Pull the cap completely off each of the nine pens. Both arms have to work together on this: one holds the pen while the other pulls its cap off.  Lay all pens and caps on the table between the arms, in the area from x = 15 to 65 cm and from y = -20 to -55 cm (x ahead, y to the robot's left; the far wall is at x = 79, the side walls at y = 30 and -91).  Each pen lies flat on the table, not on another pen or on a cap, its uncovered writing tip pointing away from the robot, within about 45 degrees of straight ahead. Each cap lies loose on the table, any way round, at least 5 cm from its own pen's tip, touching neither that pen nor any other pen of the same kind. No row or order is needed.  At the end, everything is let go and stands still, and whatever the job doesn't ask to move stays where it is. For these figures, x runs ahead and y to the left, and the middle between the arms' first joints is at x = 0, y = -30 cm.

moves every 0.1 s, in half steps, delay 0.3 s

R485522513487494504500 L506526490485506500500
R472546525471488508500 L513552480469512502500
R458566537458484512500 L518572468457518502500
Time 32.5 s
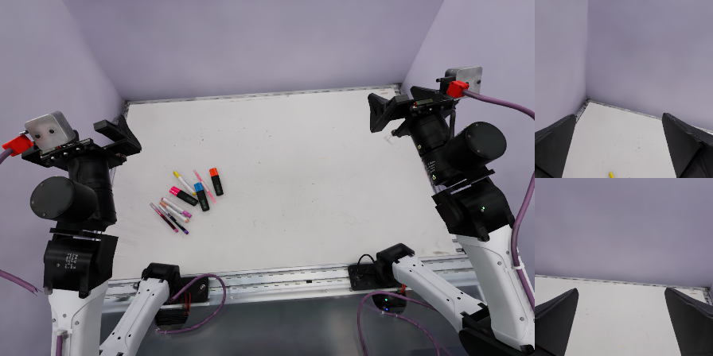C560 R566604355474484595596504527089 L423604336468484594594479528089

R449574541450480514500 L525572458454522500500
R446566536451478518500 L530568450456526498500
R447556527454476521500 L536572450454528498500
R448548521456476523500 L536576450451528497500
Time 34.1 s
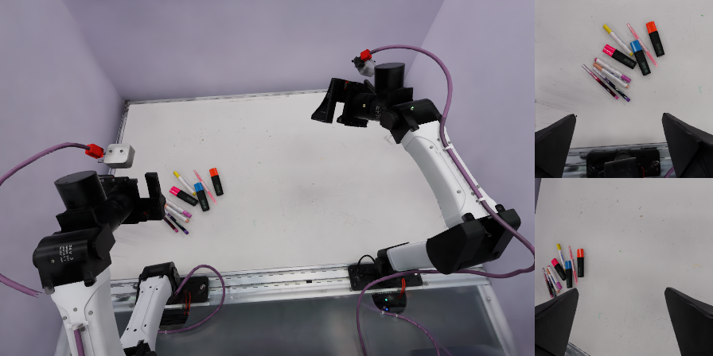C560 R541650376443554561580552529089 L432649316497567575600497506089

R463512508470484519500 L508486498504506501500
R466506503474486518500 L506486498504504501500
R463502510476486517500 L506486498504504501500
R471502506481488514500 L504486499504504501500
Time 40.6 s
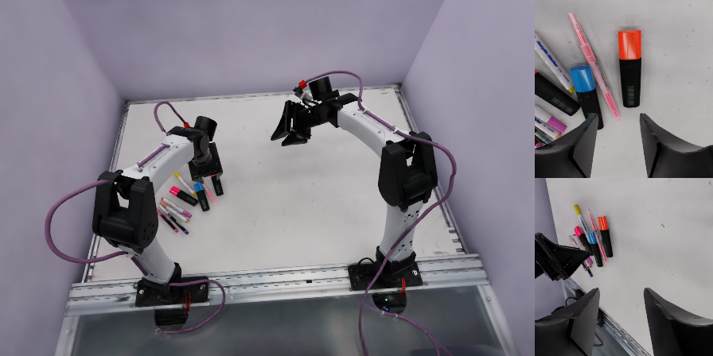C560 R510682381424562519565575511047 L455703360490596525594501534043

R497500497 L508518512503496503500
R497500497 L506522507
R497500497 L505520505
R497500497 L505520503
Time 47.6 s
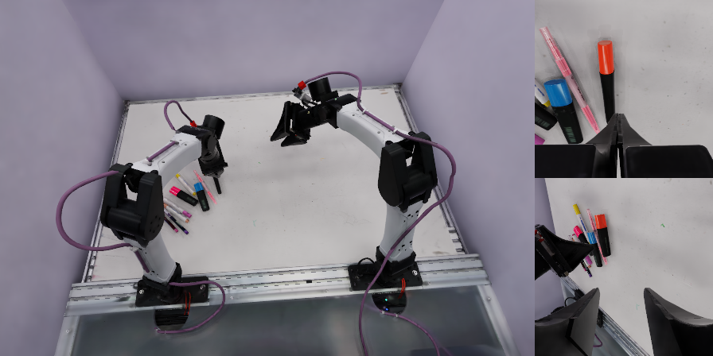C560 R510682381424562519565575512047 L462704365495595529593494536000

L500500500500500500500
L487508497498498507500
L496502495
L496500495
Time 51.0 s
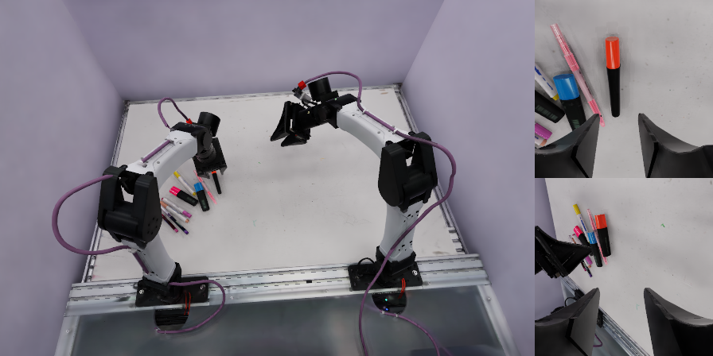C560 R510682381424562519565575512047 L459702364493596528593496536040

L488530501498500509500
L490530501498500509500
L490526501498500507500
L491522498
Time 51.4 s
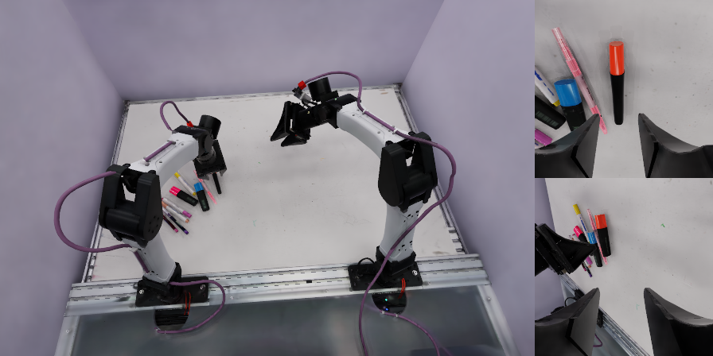C560 R510682381424562519565575512047 L458705364491596528593498537040

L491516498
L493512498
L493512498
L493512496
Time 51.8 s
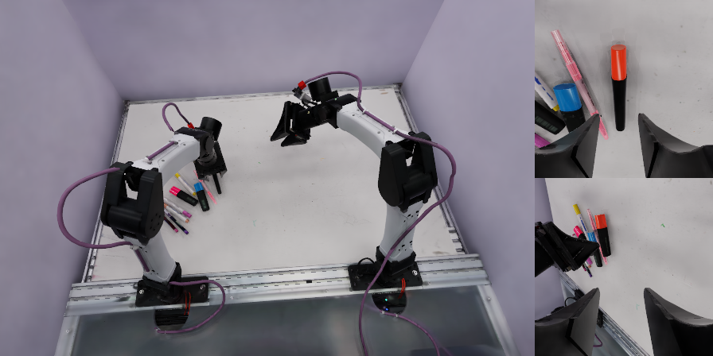C560 R510682381424562519565575512047 L457708365490596527593499537040

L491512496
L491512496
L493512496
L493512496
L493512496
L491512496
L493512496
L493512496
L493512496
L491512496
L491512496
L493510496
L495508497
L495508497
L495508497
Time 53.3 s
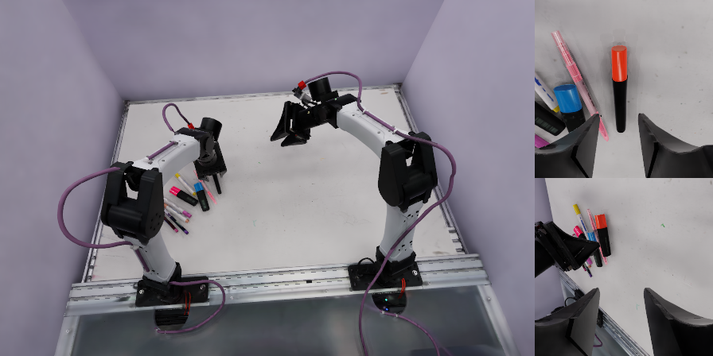C560 R510682381424562519565575512047 L457708365490596528593499537040

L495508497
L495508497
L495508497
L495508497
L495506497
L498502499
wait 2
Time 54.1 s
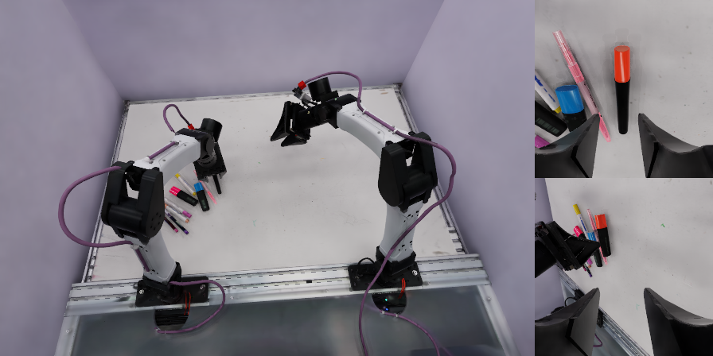C560 R510682381424562519565575512047 L456709364488596527593501537040

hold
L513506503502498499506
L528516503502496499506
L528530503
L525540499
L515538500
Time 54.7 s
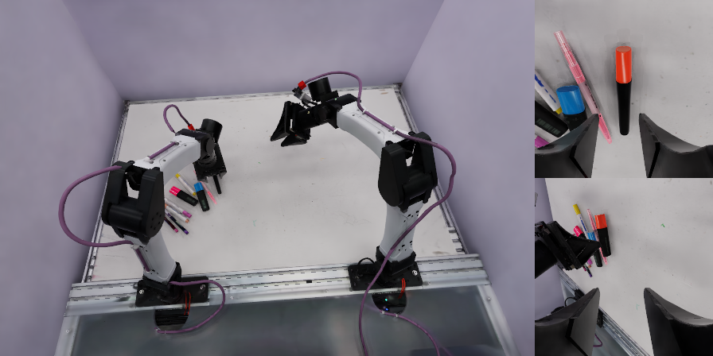C560 R510682381424562519565575512047 L456709365488595527593501537043

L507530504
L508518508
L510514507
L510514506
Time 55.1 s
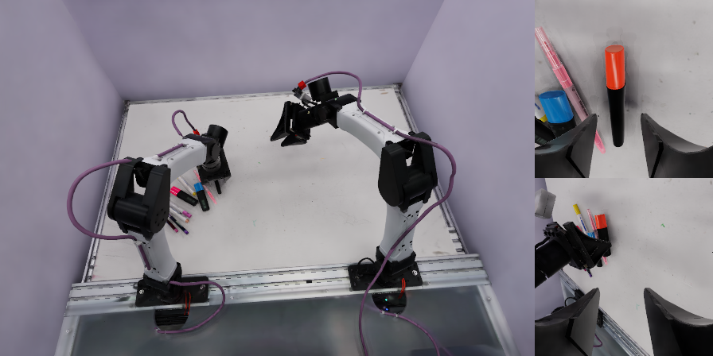C560 R510682381424562519565575512047 L458716364487596526593503536045

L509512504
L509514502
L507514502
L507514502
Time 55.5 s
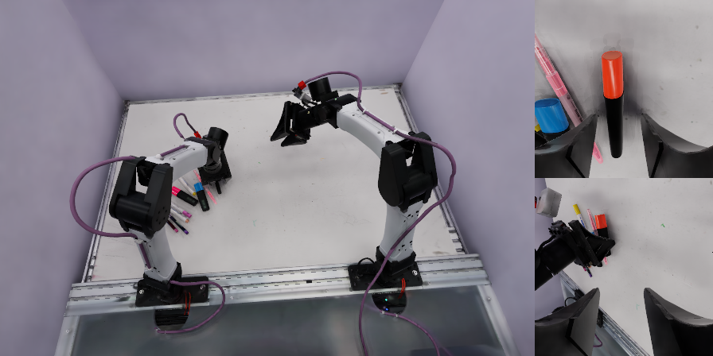C560 R510682381424562519565575512047 L458718364487595527593502537045

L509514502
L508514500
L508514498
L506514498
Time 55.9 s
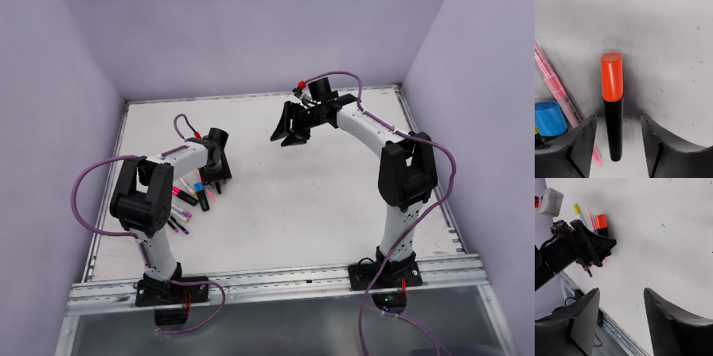C560 R510682381424562519565575512047 L459719365487595527593502537045

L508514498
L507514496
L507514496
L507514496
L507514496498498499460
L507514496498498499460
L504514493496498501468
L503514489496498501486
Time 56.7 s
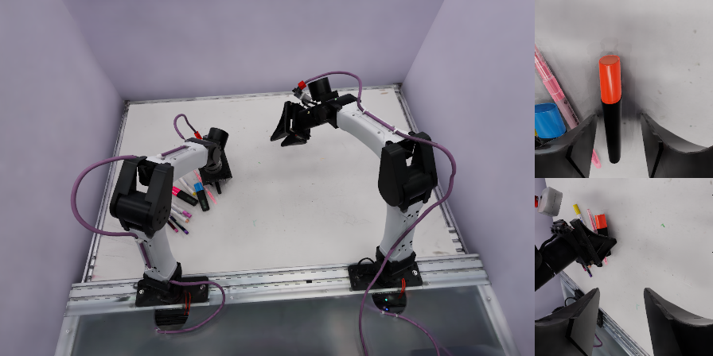C560 R510682381424562519565575512047 L459719365488595529593501537038

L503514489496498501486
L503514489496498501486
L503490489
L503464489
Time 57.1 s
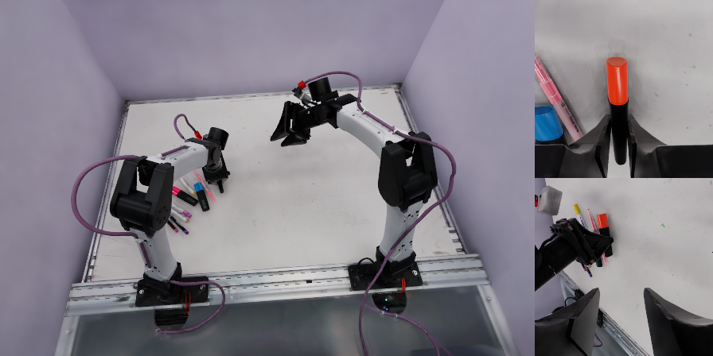C560 R510682381424562519565575512047 L459719366488595529593500537015

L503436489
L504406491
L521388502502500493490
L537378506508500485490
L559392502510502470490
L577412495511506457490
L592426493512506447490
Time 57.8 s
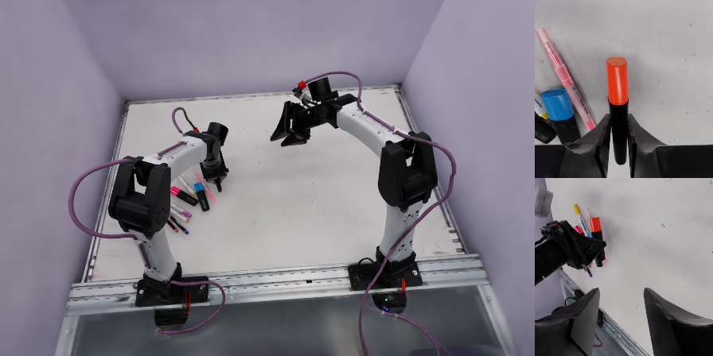C560 R510682381424562519565575512047 L459712365487596525593503537015

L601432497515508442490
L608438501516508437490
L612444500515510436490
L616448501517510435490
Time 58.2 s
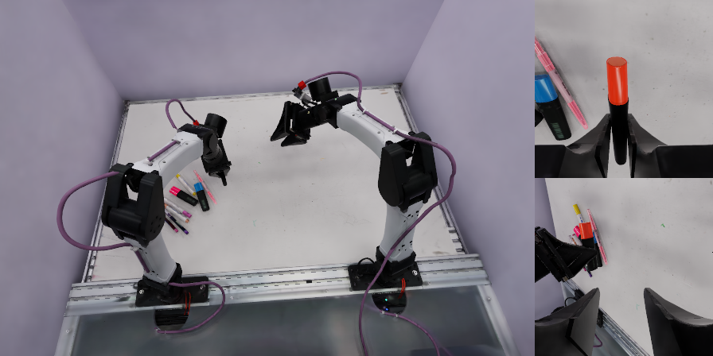C560 R510682381424562519565575512047 L466703365501596529593488535015

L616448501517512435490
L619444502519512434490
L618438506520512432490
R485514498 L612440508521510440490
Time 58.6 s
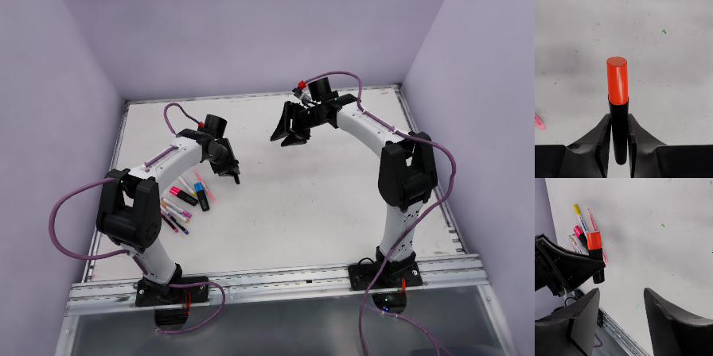C560 R510682381424562519565575512047 L478700364524591533589466531015

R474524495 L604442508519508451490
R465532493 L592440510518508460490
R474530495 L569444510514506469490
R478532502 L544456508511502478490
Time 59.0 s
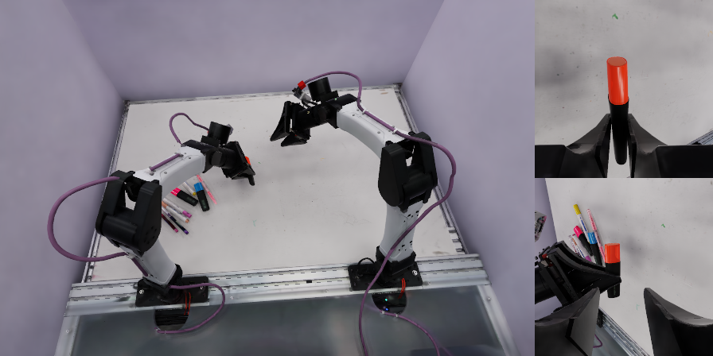C560 R509682381424562519565575512047 L490700363545582535579445527015

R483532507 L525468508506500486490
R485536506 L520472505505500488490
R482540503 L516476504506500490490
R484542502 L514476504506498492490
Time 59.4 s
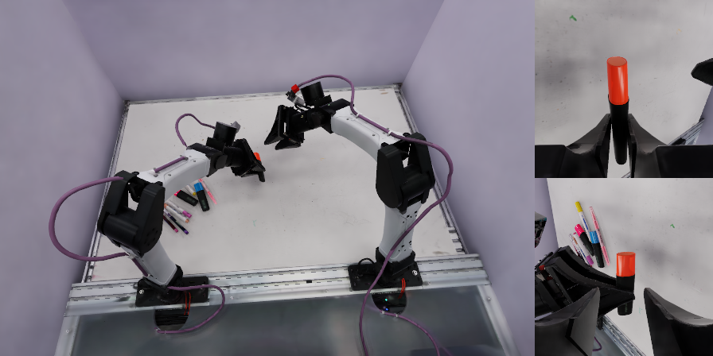C560 R505684379423561519564576514047 L497697365552576539574437523015

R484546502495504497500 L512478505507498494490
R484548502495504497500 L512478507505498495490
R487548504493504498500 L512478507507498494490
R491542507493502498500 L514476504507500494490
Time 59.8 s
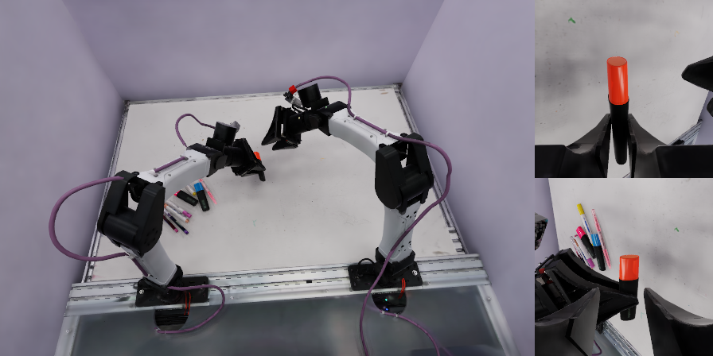C560 R502685379423560520563576515047 L497697366552575540574437523015

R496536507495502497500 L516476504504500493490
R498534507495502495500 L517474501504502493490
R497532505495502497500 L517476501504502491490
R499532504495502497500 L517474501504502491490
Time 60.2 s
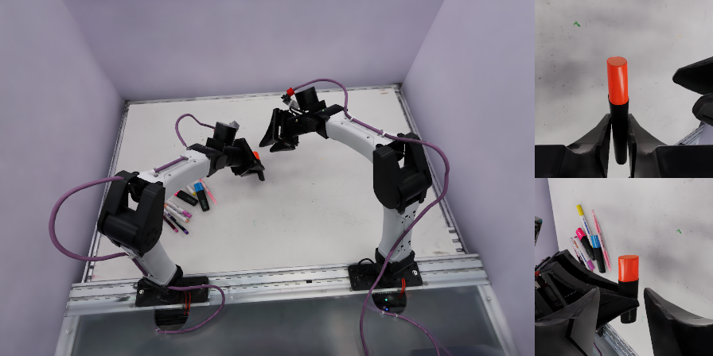C560 R501686378423560520563576515047 L496697366550576542575438524015

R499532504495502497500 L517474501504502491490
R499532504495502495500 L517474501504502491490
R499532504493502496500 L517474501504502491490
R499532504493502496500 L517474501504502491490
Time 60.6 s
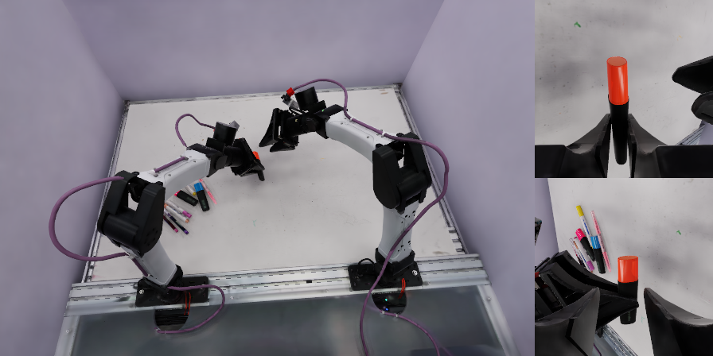C560 R501687379423560521563576515047 L496697366550576542575438524015

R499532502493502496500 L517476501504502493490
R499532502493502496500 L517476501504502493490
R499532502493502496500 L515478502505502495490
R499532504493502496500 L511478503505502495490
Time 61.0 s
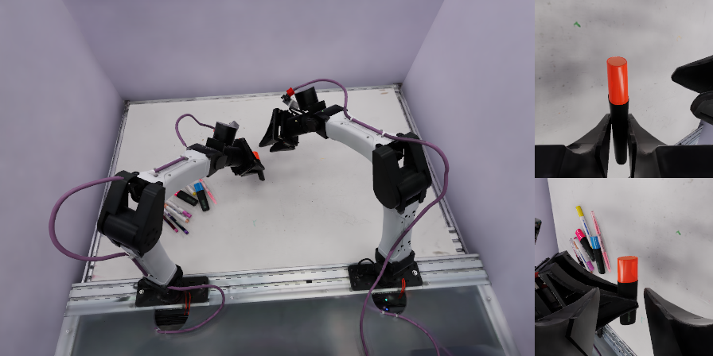C560 R501687379423560521563576515047 L496697366550576542574437524015

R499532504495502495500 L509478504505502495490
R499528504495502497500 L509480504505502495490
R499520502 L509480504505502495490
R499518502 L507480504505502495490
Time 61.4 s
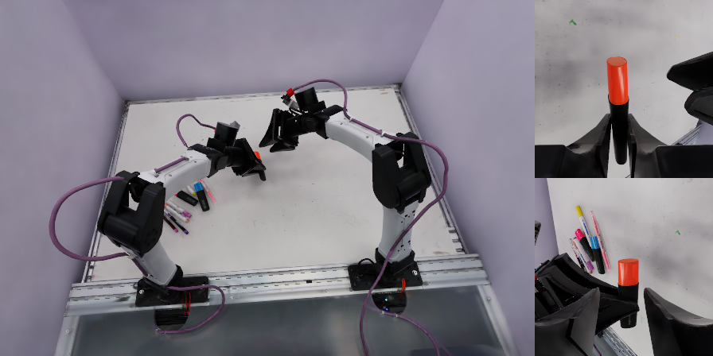C560 R501688379423560520563576514047 L497697366551575541574437524015

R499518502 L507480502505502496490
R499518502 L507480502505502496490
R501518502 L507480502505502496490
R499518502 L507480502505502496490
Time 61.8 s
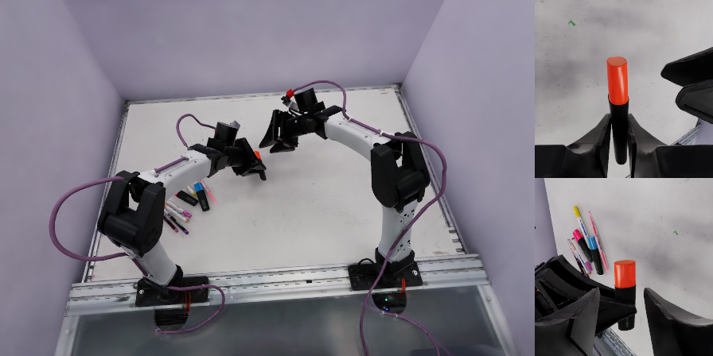C560 R501688379423561520564576513047 L497696366551575542573436524015

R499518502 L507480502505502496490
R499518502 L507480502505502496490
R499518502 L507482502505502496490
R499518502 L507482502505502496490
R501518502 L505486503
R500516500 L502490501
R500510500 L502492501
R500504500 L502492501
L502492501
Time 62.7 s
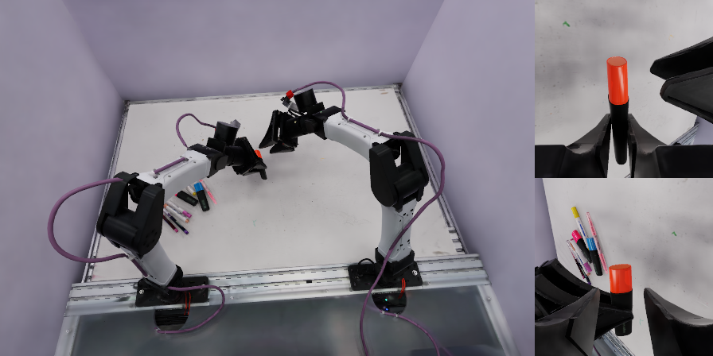C560 R501690379424561520564576513047 L498695366552574543573435523015

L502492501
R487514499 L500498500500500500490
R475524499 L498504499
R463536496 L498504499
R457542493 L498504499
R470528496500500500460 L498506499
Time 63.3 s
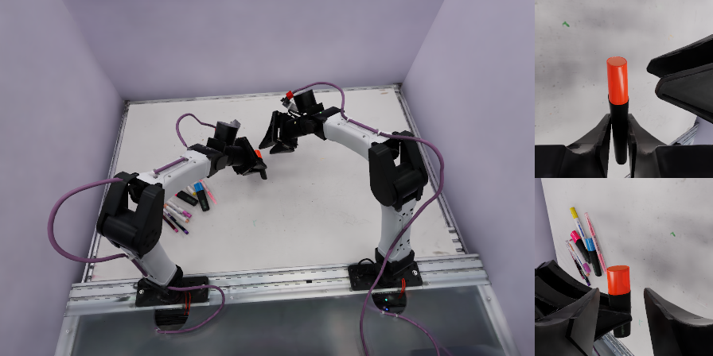C560 R500691379424561520564576512047 L498695366552574543573435523015

R486514502500502500460 L497506497
R498500507502502499467 L497506497
R505502509502504499475 L498504499
R505502509502502499475 L498504499
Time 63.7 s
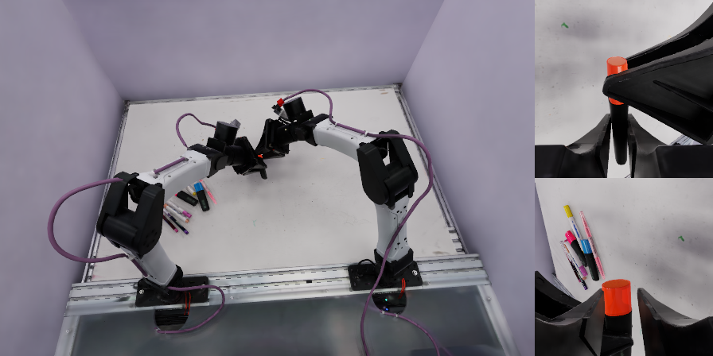C560 R494696377424562518564576512029 L498695367552574543573435522015

R505502509502502499475 L498504499
R506494528510508499490 L502512479490504501490
R507486548517512501490 L508518460484508500490
R509476568526516503490 L513526436473514499490
R511464590535522505490 L517534414465520500490
R512452609543526507490 L519540391456524498490
R513440629552530508490 L523546367448528498490
R519424648561536510490 L525548345439534496490
R519426648559536510490 L526548347439534496490
R518426647559536510490 L526548347439532496490
R518424638555532510490 L524548354441530498490
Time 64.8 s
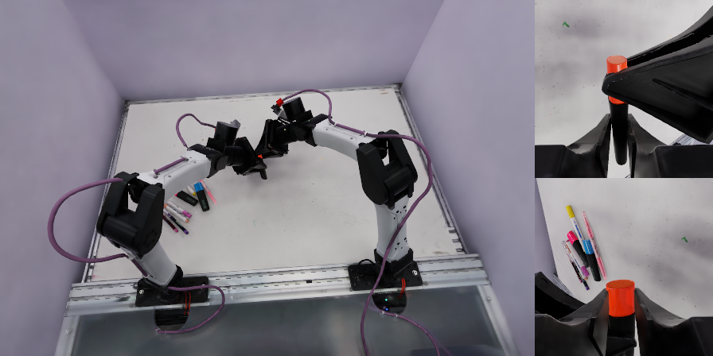C560 R493696377423561518564576512025 L498695366552574543573435522015

R517424603542524509490 L503536393455518502490
R499438594529514508490 L497520428471508502490
R488448599522508506490 L496518433478506504490
R517466591515506494490 L511512464488504510490
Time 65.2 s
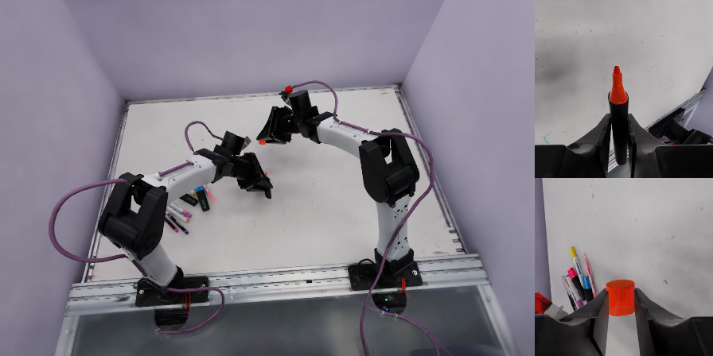C560 R497693393427555540565574518025 L503699350559579519575438525015

R554488566505504482490 L525502501498502515490
R593504536498502469490 L532500539505500519490
R606510522496500462490 L532502570511498524490
R605518512494496458490 L526518578510496528490
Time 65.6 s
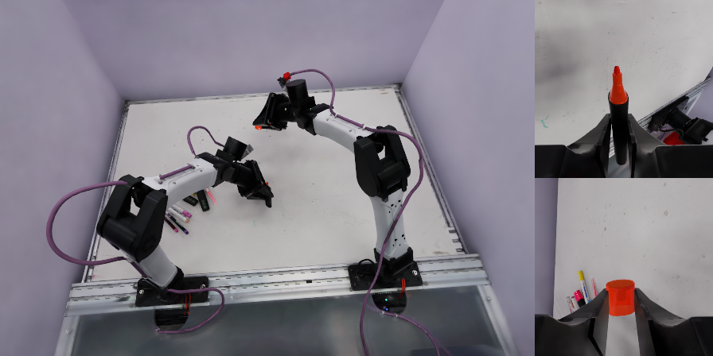C560 R494689404427550547564573522025 L504700343559580512576440526015

R602524502492494457490 L519530574509496531490
R606530499490494457490 L515536568509498533490
R605534496490494455490 L515536568512500534490
R606534493488492456490 L516540570512502534490
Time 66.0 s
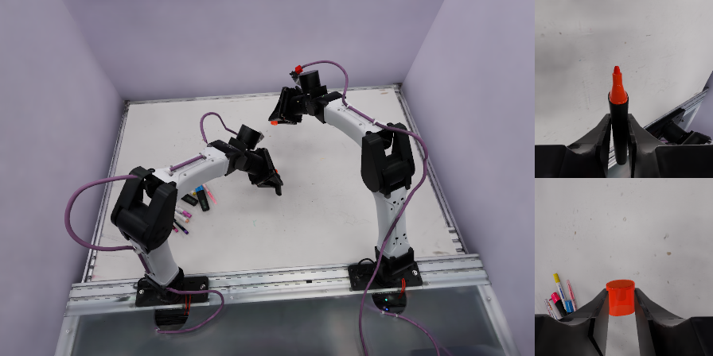C560 R508690409436561547575564519025 L511696353555581519579442521015

R609534495490492457490 L514544571512502536490
R611534496488492458490 L511556568512502536490
R610534494488492458490 L508564564512502536490
R605536496488492458490 L502580551509502533490
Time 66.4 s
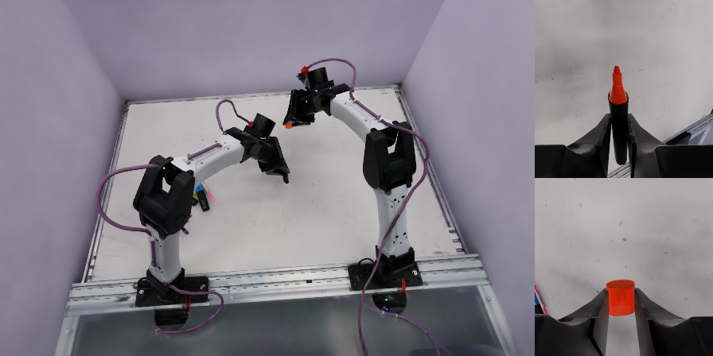C560 R521695409448574542585550518025 L517698365547584526584448517015

R604538492488492458490 L500590544506500529490
R599542489486492458490 L493588527503500524490
R597546491486492458490 L493578521503500518490
R573528494491492467490 L494550516503502512490
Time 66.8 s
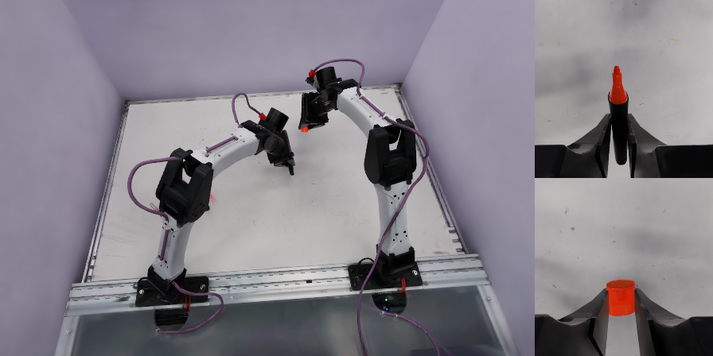C560 R535701409461584537592535518025 L521705375538587531589456513015

R563530495494494477490 L496538514505502509490
R555528495496496487490 L494538508503502510490
R551532496500496492490 L491544505501502510490
R543530496498498494490 L488546501499502511490
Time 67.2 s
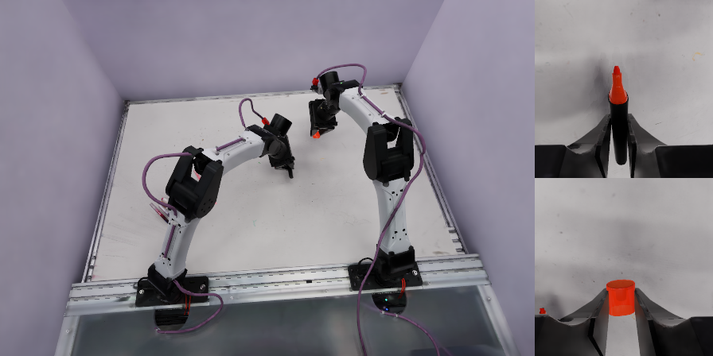C560 R546708408474592531596521519025 L521713377534589532591460513015

R533524499 L487548499497500511490
R521510509 L484550496496500514490
R517516508 L484552494496500514490
R518518503 L484552494496500514490
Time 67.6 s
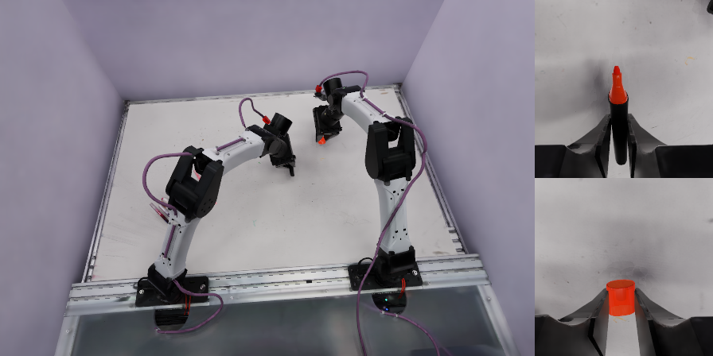C560 R551714406477593528596518519025 L522712378535587534590459512015

R517516501 L484550494495500512490
R517520501 L483550492494500514490
R516522500 L483552492494500514490
R516520500 L483552490494500514490
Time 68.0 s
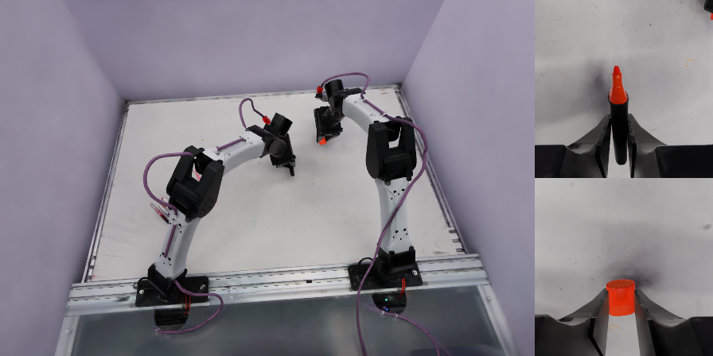C560 R552716407477593530596518520025 L522712379535587535590458512015

R516516500 L483550492494500514490
R516512498 L483546492495500512490
R516512498 L483546492495500512490
R516510498 L483546492495500512490
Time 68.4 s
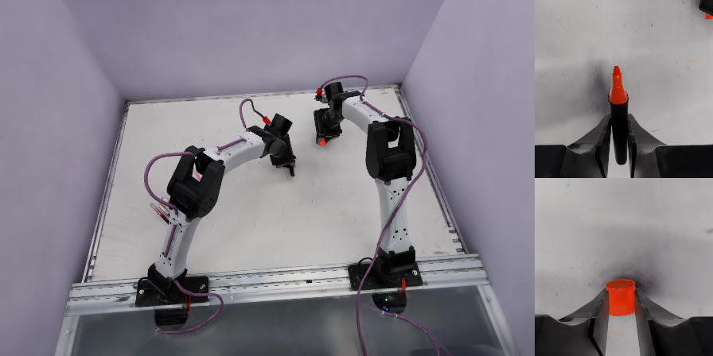C560 R552718407477592530596518520025 L522713379535587534590459512015

R516510498 L483546490493500512490
R516512498 L483544492493502512490
R516510498 L483542492495502512490
R516512498 L485536492495502512490
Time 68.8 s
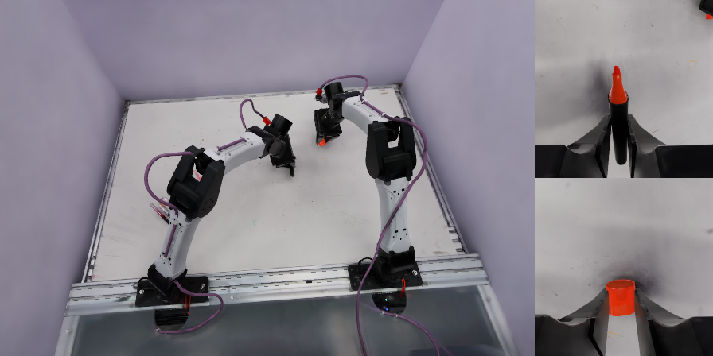C560 R552718407477592530596518520025 L522714379535587535590459512015

R516512498 L486530494497500511490
R516512498 L486528494496500509490
R516512498 L486528494496500509490
R516510498 L488528493496500509490
